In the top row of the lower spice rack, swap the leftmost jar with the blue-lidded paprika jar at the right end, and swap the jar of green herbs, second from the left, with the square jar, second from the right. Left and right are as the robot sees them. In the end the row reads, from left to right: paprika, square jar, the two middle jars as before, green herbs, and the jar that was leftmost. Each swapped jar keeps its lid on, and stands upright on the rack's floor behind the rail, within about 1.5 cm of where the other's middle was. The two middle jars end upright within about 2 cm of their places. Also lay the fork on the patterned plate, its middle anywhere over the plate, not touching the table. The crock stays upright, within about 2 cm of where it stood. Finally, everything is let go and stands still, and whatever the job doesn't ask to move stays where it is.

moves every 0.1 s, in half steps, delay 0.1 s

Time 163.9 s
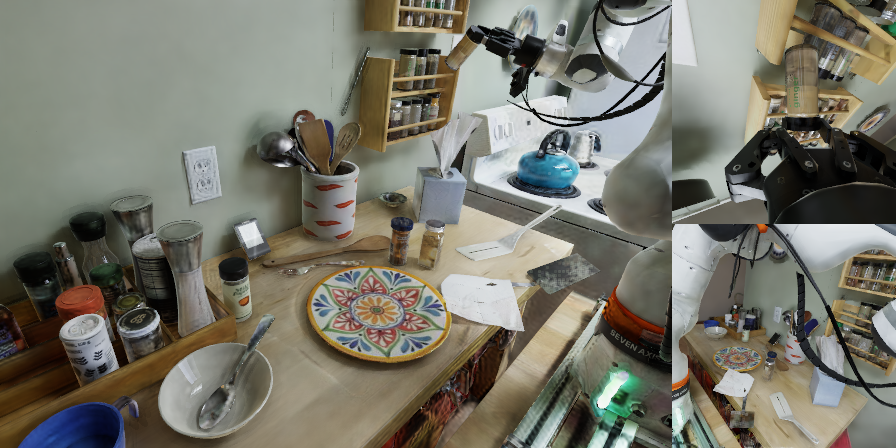C527 R592494529409472531462528412052e620472402

R496504510509496507490
R495510513507496506490
R496512510506498504490
R497510508
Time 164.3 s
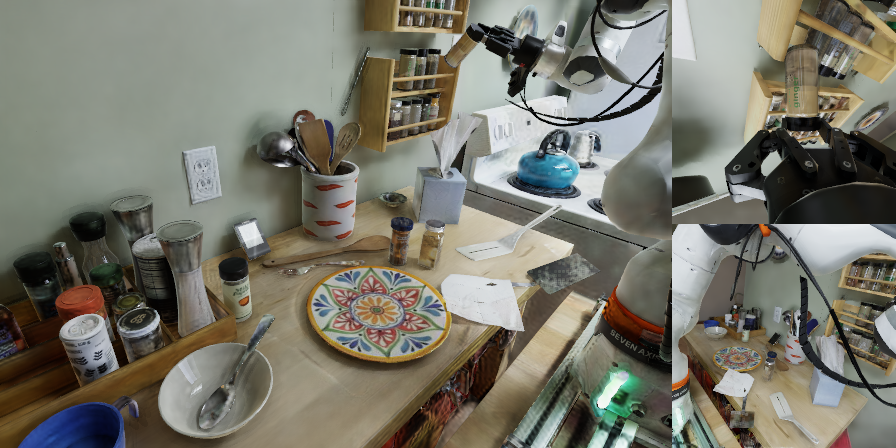C527 R592493530409468528462530413052e621474404

R499504503
hold
R501492497
R500492496
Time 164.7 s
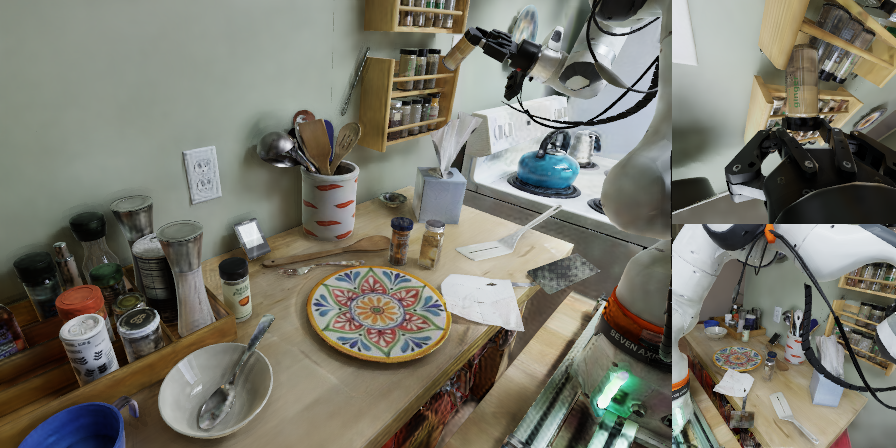C527 R592495531410467527462531413052e621475406

R500496496
R500498496
R500498496
R500498496
R500496496494498500490
R500496496492496501490
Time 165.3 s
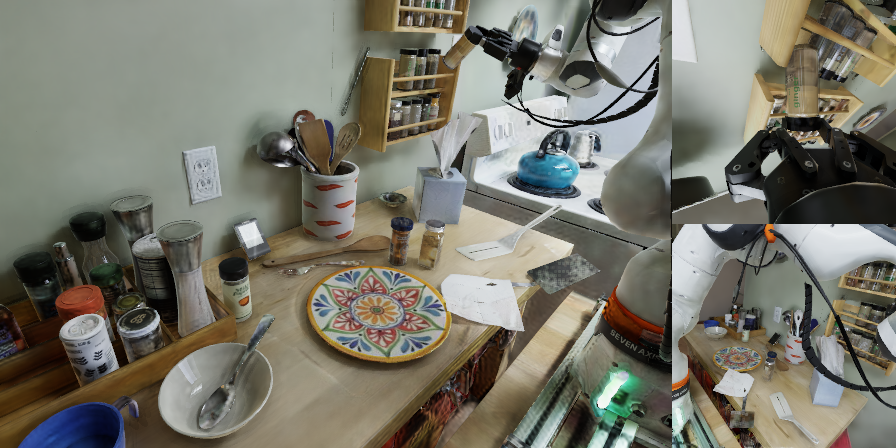C527 R592494531409467527462532413052e621475406

R494498500493496505490
R488500507498496505490
R482504514500496506490
R480508521502498506490
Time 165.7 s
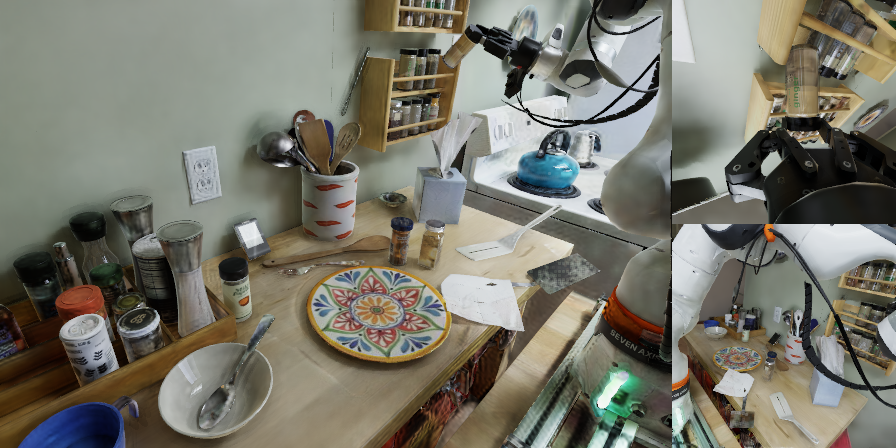C527 R591493531410466527463530412052e621475406

R481518527
R484526530
R487532536
R487534538
